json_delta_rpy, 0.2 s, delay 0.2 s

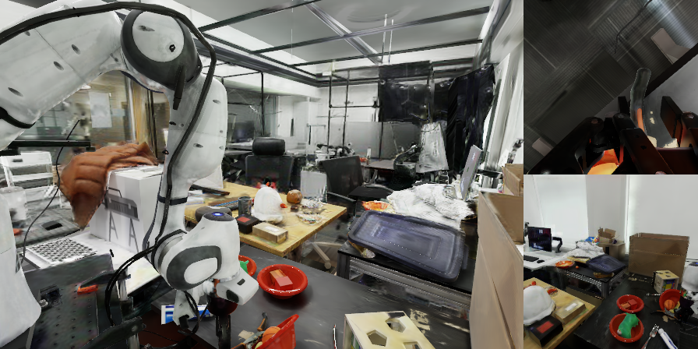R 397 -70 33, -1 2 -100, 40 92 1, 36. Camera 168 -564 577, 56 80 -20, 82 -57 0

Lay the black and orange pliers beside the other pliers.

{"arm": {"position": {"x": 0.2, "y": 0.0, "z": -0.9}}}
